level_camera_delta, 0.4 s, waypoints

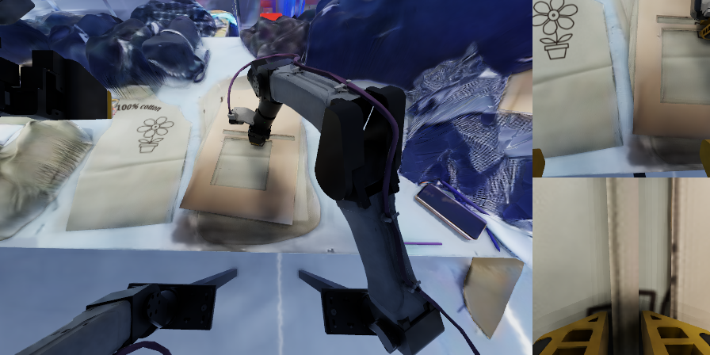R -46 422 376, -35 93 10, 13 -6 99, 16. L -268 136 175, -1 87 49, 100 2 -2, 93. Camera 452, -1 89 46, 100 1 0

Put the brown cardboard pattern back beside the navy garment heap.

R500502497502499500511 L500500500
